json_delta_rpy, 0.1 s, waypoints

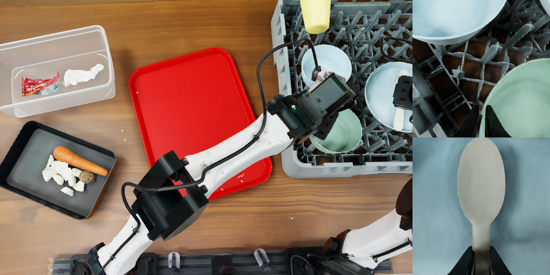R 362 -449 121, 29 -8 -95, -29 -96 0, 13. L 329 -232 137, 38 -44 -81, -58 -80 16, 7. Camera 40 23 891, 30 0 -95, -3 -100 -1

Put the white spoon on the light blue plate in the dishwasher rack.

{"right": {"position": {"x": 4.7, "y": -4.5, "z": 4.3}, "rotation": {"roll": -0.5, "pitch": -1.1, "yaw": -0.5}, "grip": 0.00}, "left": {"position": {"x": 6.5, "y": 0.7, "z": 2.9}, "rotation": {"roll": 0.6, "pitch": 0.4, "yaw": 0.2}, "grip": 0.00}}
